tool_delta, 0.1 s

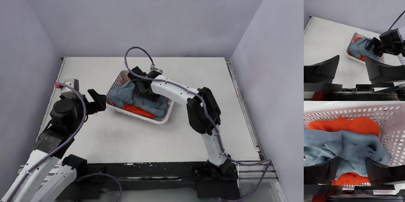R -14 769 499, 7 85 52, 93 13 -34, 83. L -232 609 382, 11 26 96, 95 -31 -3, 88. Camera 858, 2 85 52, 100 -2 0

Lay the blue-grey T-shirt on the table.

R490505502498498499501 L500500500
